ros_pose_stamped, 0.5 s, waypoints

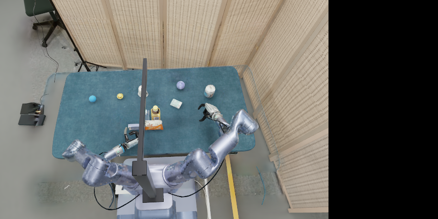R 401 -307 122, -2 82 -57, 100 -4 -9, 81, tips -39 83 125, -48 150 131, -50 72 89, -62 74 75, -78 69 66. L 339 136 61, 100 3 -9, 0 -94 -34, 83, tips -18 72 134, -8 142 154, 16 64 116, 31 67 102, 47 63 92. Camera -169 -46 1322, 46 -2 -89, -3 -100 0
right_pose: {position: {x: 0.4014, y: -0.3070, z: 0.1224}, orientation: {x: -0.653, y: -0.600, z: -0.304, w: 0.349}}
right_gripper: {position: 0.0813}
right_thumb: {thumb_x: -0.0394, thumb_y: 0.0829, thumb_z: 0.1249}
right_index: {index_x: -0.0484, index_y: 0.1497, index_z: 0.1307}
right_middle: {middle_x: -0.0499, middle_y: 0.0715, middle_z: 0.0890}
right_ring: {ring_x: -0.0624, ring_y: 0.0741, ring_z: 0.0745}
right_little: {little_x: -0.0777, little_y: 0.0686, little_z: 0.0664}
left_pose: {position: {x: 0.3391, y: 0.1355, z: 0.0610}, orientation: {x: -0.728, y: 0.118, z: -0.663, w: 0.130}}
left_gripper: {position: 0.0827}
left_thumb: {thumb_x: -0.0184, thumb_y: 0.0725, thumb_z: 0.1344}
left_index: {index_x: -0.0079, index_y: 0.1419, index_z: 0.1539}
left_middle: {middle_x: 0.0160, middle_y: 0.0638, middle_z: 0.1162}
left_ring: {ring_x: 0.0307, ring_y: 0.0672, ring_z: 0.1017}
left_little: {little_x: 0.0472, little_y: 0.0632, little_z: 0.0924}

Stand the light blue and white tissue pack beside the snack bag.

right_pose: {position: {x: 0.4568, y: -0.2489, z: 0.1080}, orientation: {x: -0.600, y: -0.761, z: -0.176, w: 0.174}}
right_gripper: {position: 0.0962}
right_thumb: {thumb_x: -0.0402, thumb_y: 0.0802, thumb_z: 0.1267}
right_index: {index_x: -0.0478, index_y: 0.1540, index_z: 0.1299}
left_pose: {position: {x: 0.3181, y: 0.2250, z: 0.1245}, orientation: {x: -0.732, y: 0.116, z: -0.659, w: 0.130}}
left_gripper: {position: 0.0889}
left_thumb: {thumb_x: -0.0183, thumb_y: 0.0733, thumb_z: 0.1337}
left_index: {index_x: -0.0079, index_y: 0.1416, index_z: 0.1540}
